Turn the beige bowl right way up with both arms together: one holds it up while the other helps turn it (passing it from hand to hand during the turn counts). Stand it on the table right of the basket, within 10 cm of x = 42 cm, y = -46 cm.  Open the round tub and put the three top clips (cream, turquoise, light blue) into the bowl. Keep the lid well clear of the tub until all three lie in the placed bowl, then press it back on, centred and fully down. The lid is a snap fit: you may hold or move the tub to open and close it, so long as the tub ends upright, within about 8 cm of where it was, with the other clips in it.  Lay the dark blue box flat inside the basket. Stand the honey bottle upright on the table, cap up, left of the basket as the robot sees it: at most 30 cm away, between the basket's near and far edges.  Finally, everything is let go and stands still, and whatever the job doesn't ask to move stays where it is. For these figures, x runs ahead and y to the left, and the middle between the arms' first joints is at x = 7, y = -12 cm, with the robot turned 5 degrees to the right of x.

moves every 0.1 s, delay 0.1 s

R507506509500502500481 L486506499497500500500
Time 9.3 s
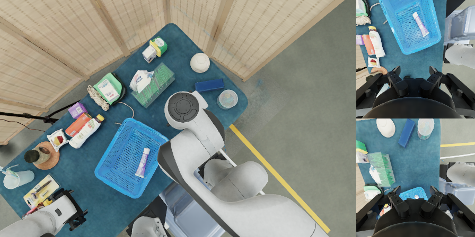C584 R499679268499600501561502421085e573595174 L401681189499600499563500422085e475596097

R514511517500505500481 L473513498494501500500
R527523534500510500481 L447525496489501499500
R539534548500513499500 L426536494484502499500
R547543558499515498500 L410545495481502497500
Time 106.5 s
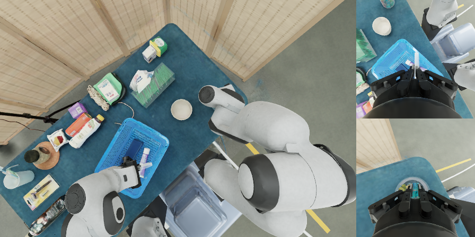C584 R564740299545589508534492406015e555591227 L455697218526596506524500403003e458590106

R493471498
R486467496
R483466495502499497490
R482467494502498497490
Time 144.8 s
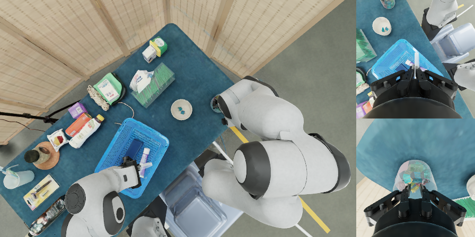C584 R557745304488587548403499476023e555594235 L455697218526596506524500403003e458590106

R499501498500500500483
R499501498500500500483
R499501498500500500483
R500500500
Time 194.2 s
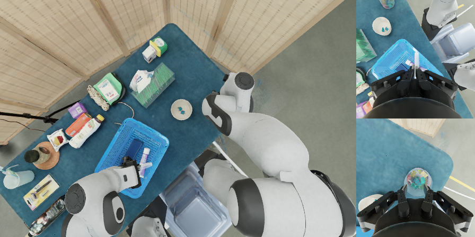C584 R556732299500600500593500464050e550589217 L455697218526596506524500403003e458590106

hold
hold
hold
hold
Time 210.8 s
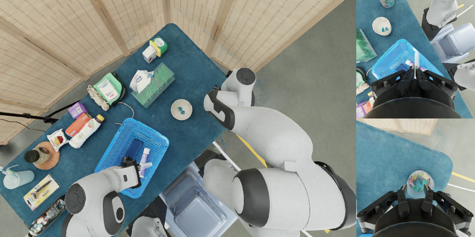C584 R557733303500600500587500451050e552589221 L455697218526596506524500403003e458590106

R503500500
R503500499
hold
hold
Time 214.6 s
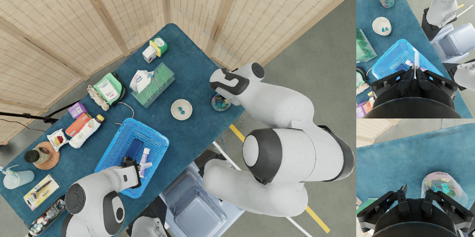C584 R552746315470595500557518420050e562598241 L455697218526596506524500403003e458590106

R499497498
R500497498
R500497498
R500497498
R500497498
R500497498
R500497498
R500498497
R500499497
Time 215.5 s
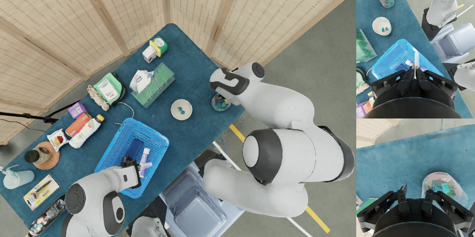C584 R551745315470595500557518420050e562598241 L455697218526596506524500403003e458590106

R500499496
R500500497
R499500497
hold
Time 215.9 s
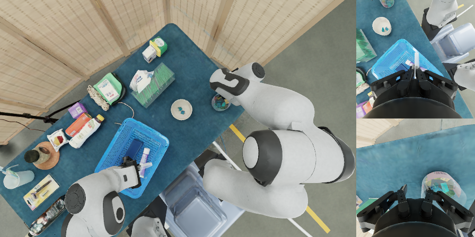C584 R551745315470596500557518420050e561597240 L455697218526596506524500403003e458590106

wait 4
R499501502
R498502503
R497503503
R498505503
R498506503
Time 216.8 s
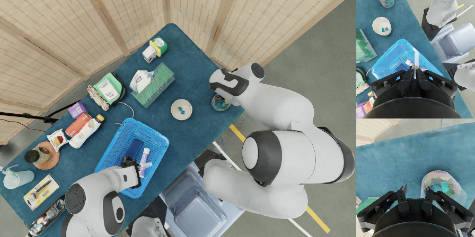C584 R551745314470595499558517420050e561597240 L455697218526596506524500403003e458590106

R498507503
R498509503
R498510503
R499510503
R500510504
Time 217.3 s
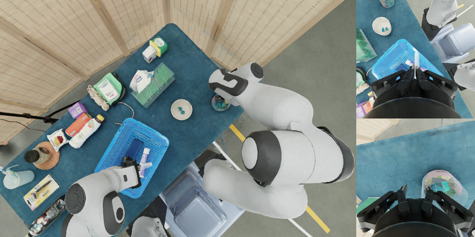C584 R550745314470595499558517420050e561597240 L455697218526596506524500403003e458590106

R500509504
R500509504
R500509504
R500508505
R500506505
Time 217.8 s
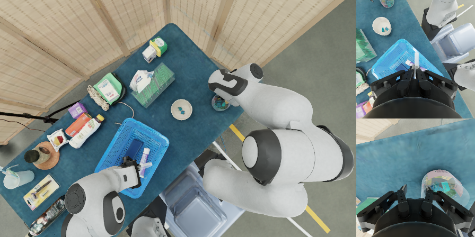C584 R550747314470595499557517420050e561598241 L455697218526596506524500403003e458590106

R500503505
R500500500
R500500500
R500499499
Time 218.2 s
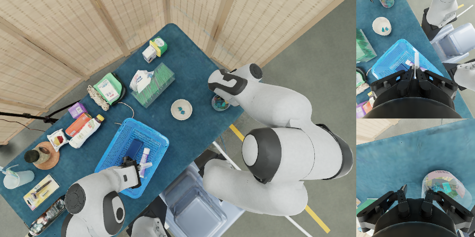C584 R550747314470595499557517420050e561598241 L455697218526596506524500403003e458590106

R500498499
R500497499
R500496499
R500495498
R500494498
R500494498
R500493497
R500492497
R500491497
R500490496
R500489496
R500487496
R500486496
R500486496
R500486496
R500486496
R500487496
R499488495
R499491494
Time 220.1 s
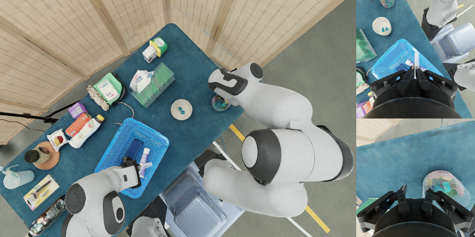C584 R550745315470595500557518420050e561597240 L455697218526596506524500403003e458590106

R500495494
R500499494
R500501496
R500503498
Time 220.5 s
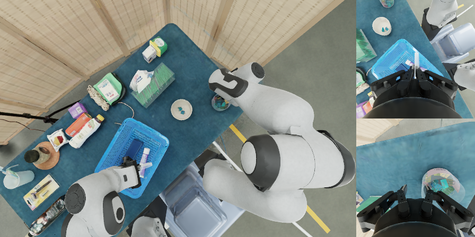C584 R550743314470596500557517420050e560596238 L455697218526596506524500403003e458590106

R500502501
R500502502
R500501503
R500501503
R500501503
R500501503
R500501503
R500501503
R500501503
R500501502
R500502502
R500502501
R500502501
R500502501
R500502501
R500504501501498503500
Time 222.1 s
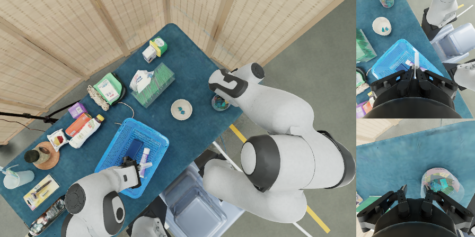C584 R550743313470596500557517420050e560596238 L455697218526596506524500403003e458590106

R499505502503496505500
R499506502503495505500
R501506502504494505500
R501506503503495503500
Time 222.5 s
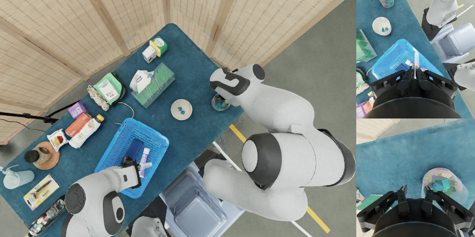C584 R549744314467594501557521421050e561597239 L455697218526596506524500403003e458590106

R500506503502496502500
R500505502502497501500
R500503502502497501500
R501502501502497500500
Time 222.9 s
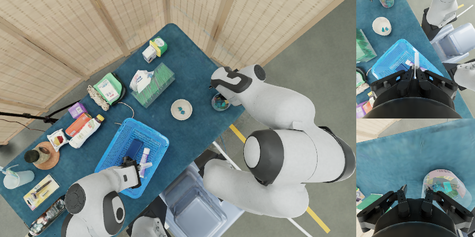C584 R549745314464593501558523422050e562598240 L455697218526596506524500403003e458590106

R501501501502498500500
hold
hold
hold
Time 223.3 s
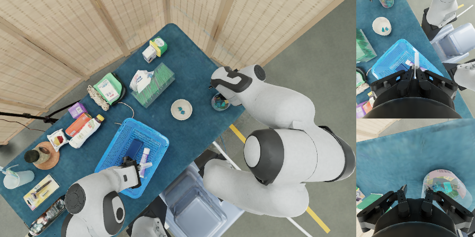C584 R549745314464593501558523422050e562598241 L455697218526596506524500403003e458590106

hold
hold
hold
hold
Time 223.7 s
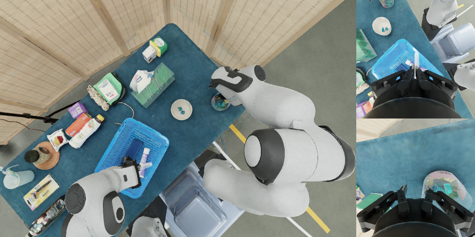C584 R549746315464593502559524423050e563598241 L455697218526596506524500403003e458590106

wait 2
R501501499
R501502499
R501503500
R501503500
R501502500
hold
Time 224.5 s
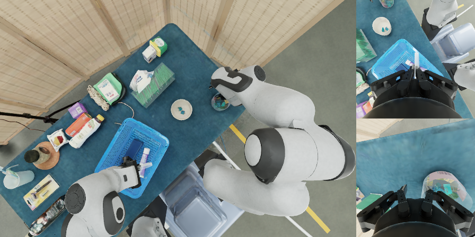C584 R549746315464593502559524423050e563598241 L455697218526596506524500403003e458590106

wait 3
R501500500498499501500
R502500499496499502500
R503500498494499503500
R504500497493498504500
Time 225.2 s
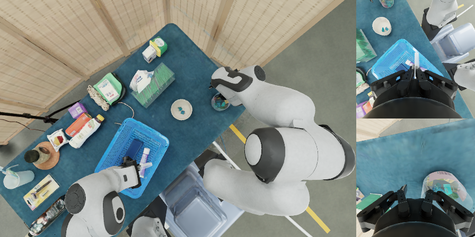C584 R549746314463593501559524423050e563598242 L455697218526596506524500403003e458590106

R505501496493498503500
R505501496493498502500
R505501494493498501500
R505501494493498500500
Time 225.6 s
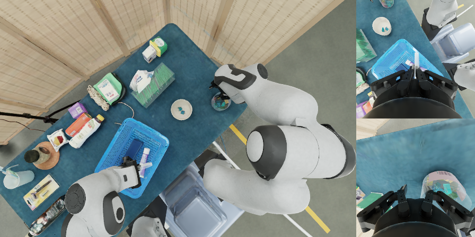C584 R549747314460592498558524422050e564599242 L455697218526596506524500403003e458590106

R505500493494498500500
R505501492495499499500
R505501492495499499500
R505501491495499499500
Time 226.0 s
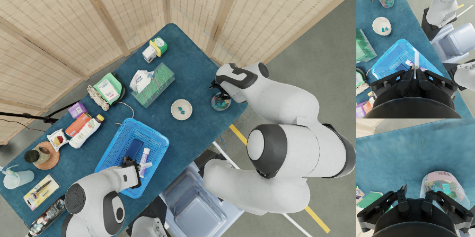C584 R550747314459591496559523422050e565599243 L455697218526596506524500403003e458590106

R505500491495499498500
R505500491496499498500
R505500491496499498500
R505500491496499498500
R505500491496499498500
R505500491496499498500
R504500492496499499500
R503500494497499499500
R501499497
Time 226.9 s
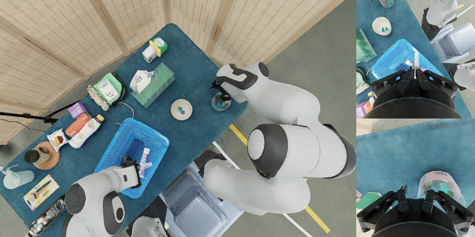C584 R551747312460591493559520422050e565599243 L455697218526596506524500403003e458590106

hold
R498498501
R498498501
R498499501
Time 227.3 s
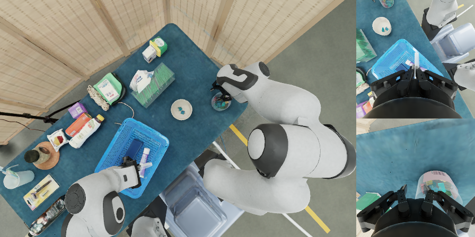C584 R551747311460591492560519422050e565599243 L455697218526596506524500403003e458590106

hold
hold
hold
hold
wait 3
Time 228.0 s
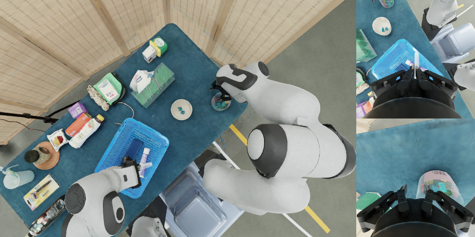C584 R551747312460591491560519422050e565599243 L455697218526596506524500403003e458590106

hold
R501496500
R501492501
R504492503501506498500
R506492505502511495500
R510494507503517492500
R512495507504521490500
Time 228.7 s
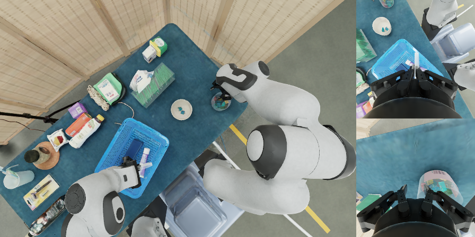C584 R552746313463593495554517418050e564599242 L455697218526596506524500403003e458590106

R512496506505524489500
R513496505506525489500
R512496505505525489500
R512496504504526489500
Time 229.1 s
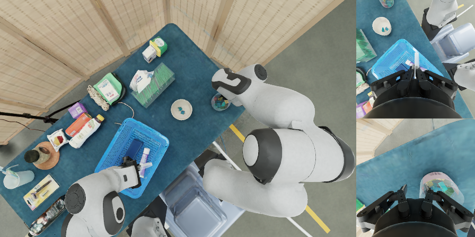C584 R555746316473596504538514409050e561598241 L455697218526596506524500403003e458590106

R512497503503526489500
R513497502502525489500
R513498501501524488500
R513498501501524488500
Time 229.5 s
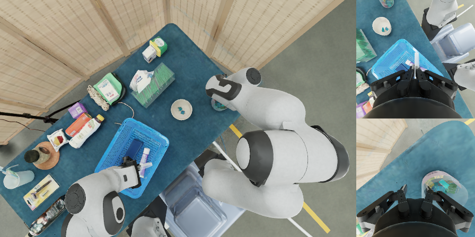C584 R558746318486598511513513402050e557597240 L455697218526596506524500403003e458590106

R512498501501522490500
R509498501502519492500
R507500501502512495500
R506502501502506497500
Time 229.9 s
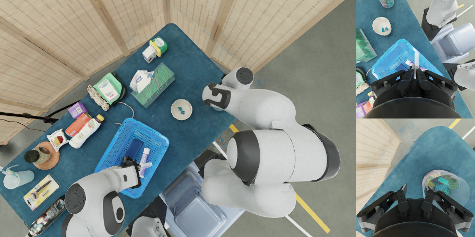C584 R561746319500599512491512401050e552597241 L455697218526596506524500403003e458590106

R506502500502502498500
R506502500
R506503500
R505503500
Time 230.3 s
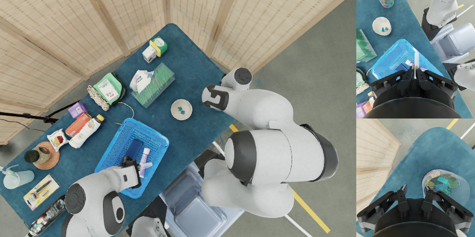C584 R561746319501599512489512401050e551597241 L455697218526596506524500403003e458590106

R504503500
R503503500
R502503500
R502502500
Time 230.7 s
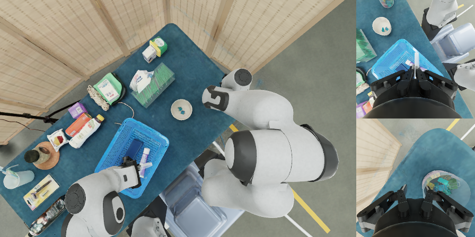C584 R562746318501599513489513401050e551597241 L455697218526596506524500403003e458590106

R501502501
R501502501
R501502501
R501502501
hold
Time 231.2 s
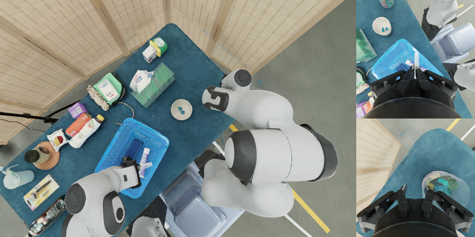C584 R562746318502599514490514401050e551597241 L455697218526596506524500403003e458590106

hold
hold
R500499502
R500499502
R500499502
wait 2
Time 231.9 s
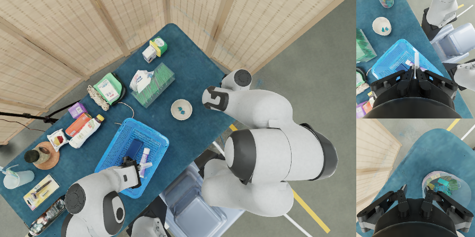C584 R562746319502599514489514402050e551597241 L455697218526596506524500403003e458590106

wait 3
R500502500
R500504500499501501500
R500505500
R499506500
R498505501
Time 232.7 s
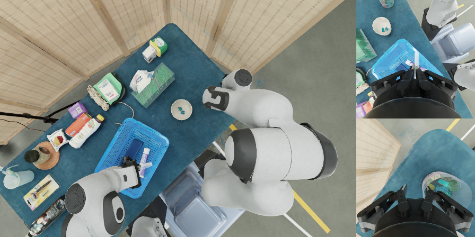C584 R563747318502599513489513402050e552598242 L455697218526596506524500403003e458590106

R497505501
R496503501
R496503500
R496503500
R496503500
R496503500
R496503500
R497503500
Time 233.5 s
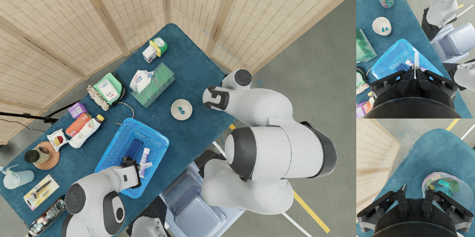C584 R563748319502599513489513402050e552598243 L455697218526596506524500403003e458590106

R497503500
R498503499
R499503499
R499503499
R499503499
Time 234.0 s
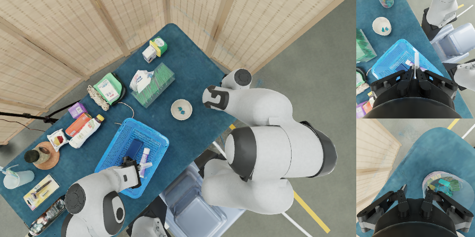C584 R562748319501599513489513402050e552598243 L455697218526596506524500403003e458590106

R499502499
R500502499
hold
R501499501
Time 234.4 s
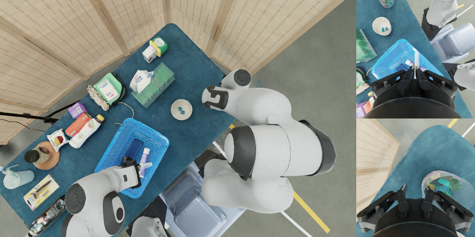C584 R562749318501599512488512401050e552599244 L455697218526596506524500403003e458590106

R501497502
R501497501
R501497501
R500497500
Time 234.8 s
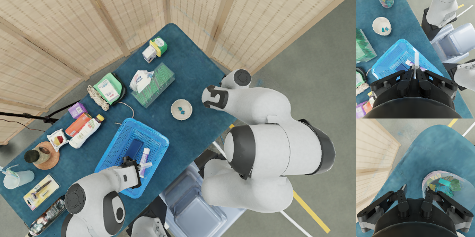C584 R562749319501599513488513402050e552599244 L455697218526596506524500403003e458590106

R500497500
R500498500
R500498499
R500497499500498500500
R499496499499497499500
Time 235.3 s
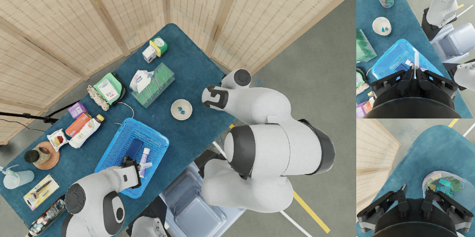C584 R562749319501599513489513401050e552599244 L455697218526596506524500403003e458590106

R498496499499496499500
R497496498499496499500
R496496497499494500500
R495496496499493500500
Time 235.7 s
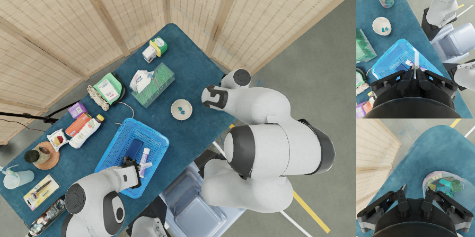C584 R561749319501599513492513401050e552599244 L455697218526596506524500403003e458590106

R494496496499493500500
R494496495499493500500
R494496494499493500500
R494496493499493500500
